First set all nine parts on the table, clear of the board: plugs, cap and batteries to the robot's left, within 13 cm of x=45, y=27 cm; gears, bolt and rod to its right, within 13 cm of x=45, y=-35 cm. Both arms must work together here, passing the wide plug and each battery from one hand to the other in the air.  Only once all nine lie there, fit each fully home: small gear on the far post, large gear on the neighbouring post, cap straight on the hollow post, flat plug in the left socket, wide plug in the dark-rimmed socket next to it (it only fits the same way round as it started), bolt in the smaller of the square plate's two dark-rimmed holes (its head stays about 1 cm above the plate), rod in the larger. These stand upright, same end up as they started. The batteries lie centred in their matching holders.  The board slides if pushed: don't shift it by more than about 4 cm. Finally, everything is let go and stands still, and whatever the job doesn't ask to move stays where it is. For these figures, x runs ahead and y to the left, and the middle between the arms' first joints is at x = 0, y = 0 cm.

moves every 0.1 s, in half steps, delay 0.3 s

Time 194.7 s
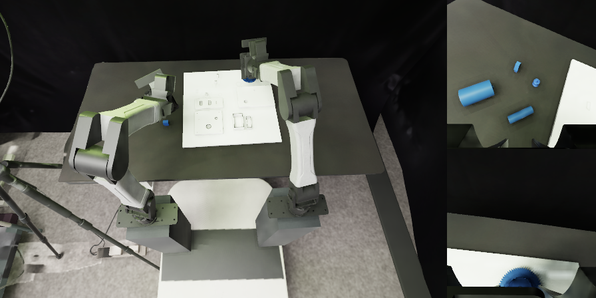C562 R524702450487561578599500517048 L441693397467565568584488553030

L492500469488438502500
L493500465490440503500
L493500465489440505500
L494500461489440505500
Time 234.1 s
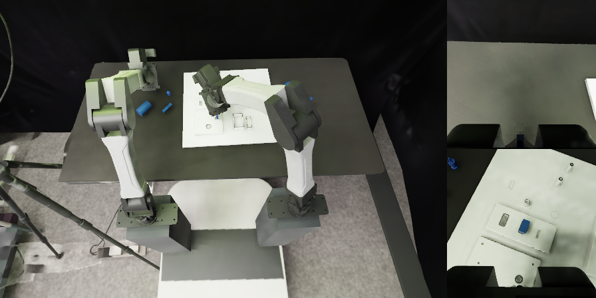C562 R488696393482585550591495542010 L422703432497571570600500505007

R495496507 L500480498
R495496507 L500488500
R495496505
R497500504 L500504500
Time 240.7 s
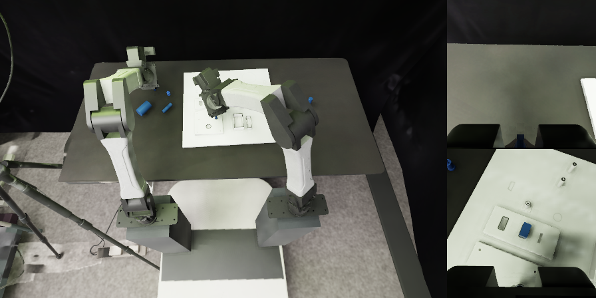C562 R487701395481584552591495541010 L422700431497571571600500504007

R501504496514498512491
R503506494522498517491
R503508494523498520491
R501502496518498515491
R500500498509498507491
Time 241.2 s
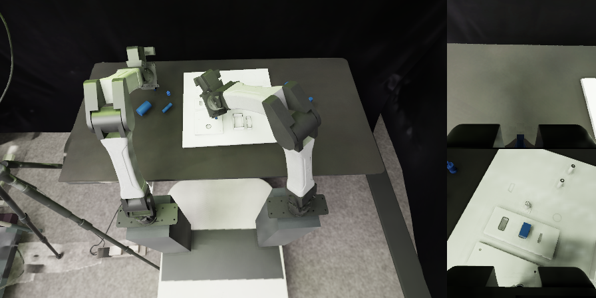C562 R487701395477580556591497541010 L422700431497571571600500504007

hold
hold
hold
hold
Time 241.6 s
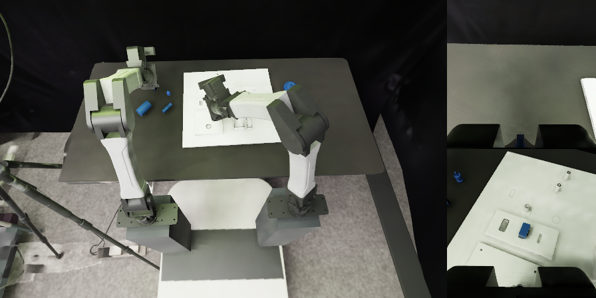C562 R488702394473574561591500541010 L422700431497571571600500504007

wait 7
R501500496502500500516
R501500496502500500516
R501500496502500500515
R498494500
R495486505
R495486505
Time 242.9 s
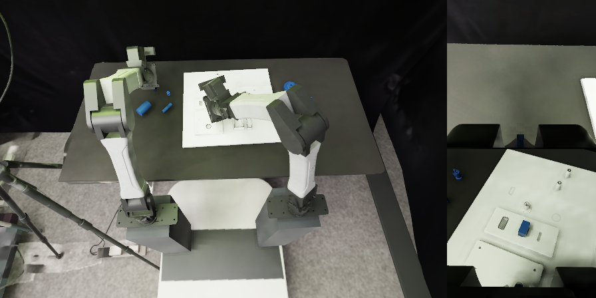C562 R489703393474575560591499541026 L422700431497571571600500504007

R495488505
R497488506
R497490504
R497490504
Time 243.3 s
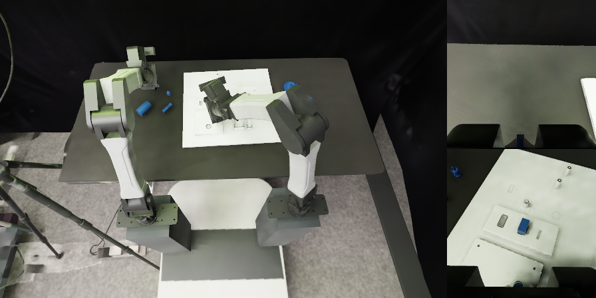C562 R488703394473575561591499541024 L422700431497571571600500504007

R498470498
R501450494
R501430490500500502500 L502472498
R499416490 L507444495
R524432503502504502524 L532438486496500501494
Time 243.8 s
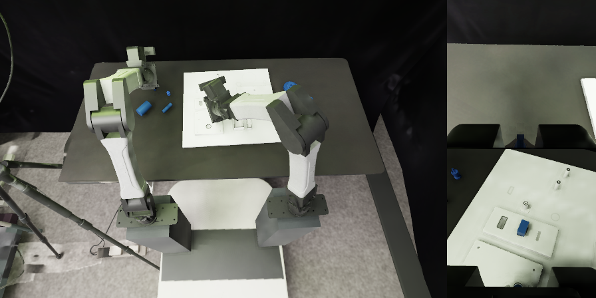C562 R489702394474575561591499541024 L422700431497571571600500504007

R553460514502508502524 L557434480497500504494
R578488517500510498513 L579444469497498506494
R598506522499512496500 L596452463497498506494
R594508522498510498500 L595464459495496505494
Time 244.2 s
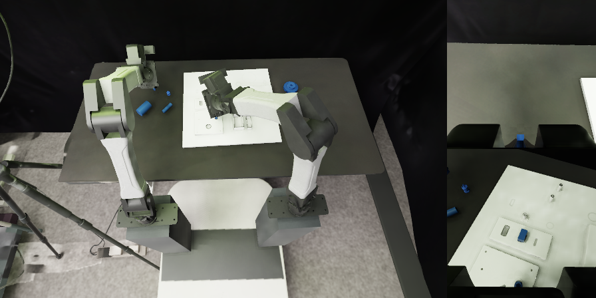C562 R492691395473571565592500538050 L426697429497573568600501504007

R581500524502508502500 L582478451493494507494
R573490527507506505500 L572488448491492509494
R570486530509506505500 L571488446491490509494
R570488530509506505500 L574484448491490509494
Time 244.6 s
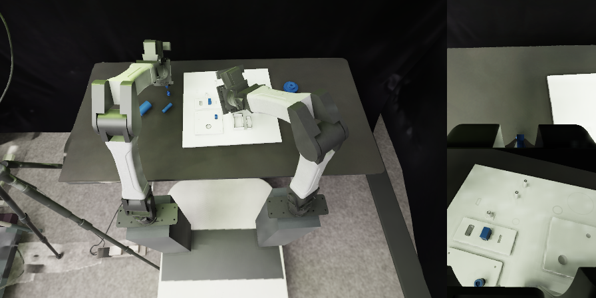C562 R507694399482573566596497529048 L441694427497573568600503501007

R570490532509506505500 L576480450493490507494
R572492533507506505500 L576476452495490507494
R572492531508506503500 L575472458497490508494
R572490531510506503500 L574474464497490508494
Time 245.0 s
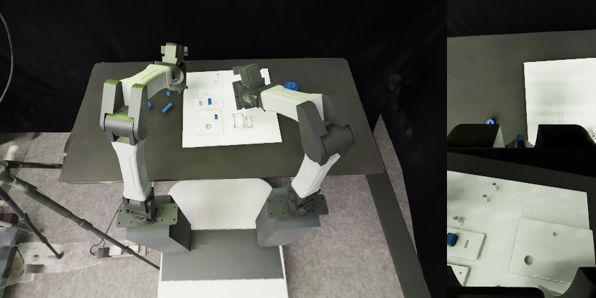C562 R522694405487570570598498521048 L456696420492577563600509501007

R570492530510504503500 L573480468497490508494
R572492531508504503500 L556514474497492506494
R572490533508504503500 L536556475495492505494
R572494533508506503500 L511558479493492505494
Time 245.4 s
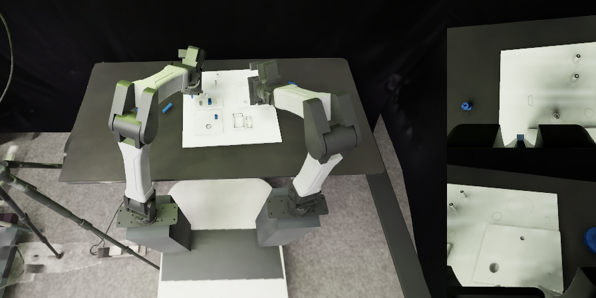C562 R534694409492568572599497514048 L468693415490577563599511502007

R570496534508506503500 L498542484495492505494
R570502536508506503500 L495516493499494504494
R570506536505504505500 L496500497
R544506529
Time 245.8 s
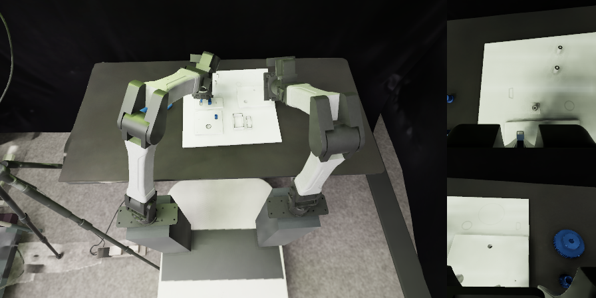C562 R548692414497565576600498506048 L473700412487579560599514503007

R538500530504500503500 L499500496
R532494533506498503500 L499500496
R533492537508500503500 L501498496
R528494530506500503500 L502496498
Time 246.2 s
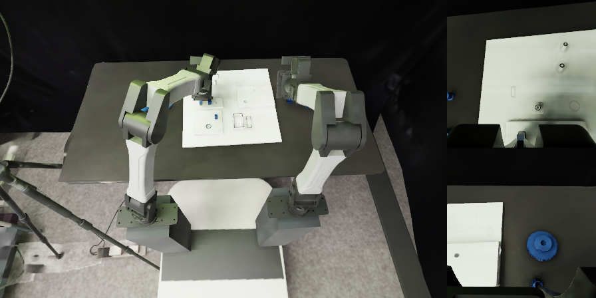C562 R559694416501565576600498500048 L472700413486578561599514505007

R525502524 L504496499
R515508522 L504494499
R513512522504496503500 L502494498
R513512520 L502494500
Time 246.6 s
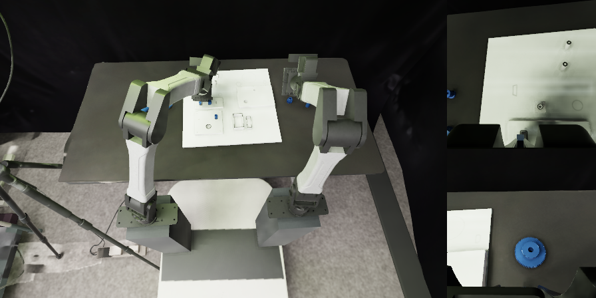C562 R564693419503563578600499497048 L472701412485578561599515506007

R512508518 L500494500
R512508518502498502500 L500494500
R512510516 L500494500
R510512516 L500494500
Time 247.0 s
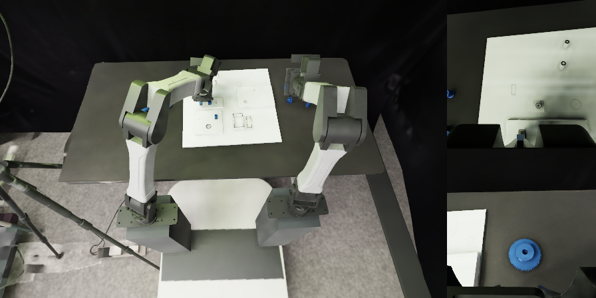C562 R567695421503562578600499497048 L472701412485578561599515505007

R506506515 L500496500
R502500514 L500494500
R500496516 L500496500
R498496516 L500496500
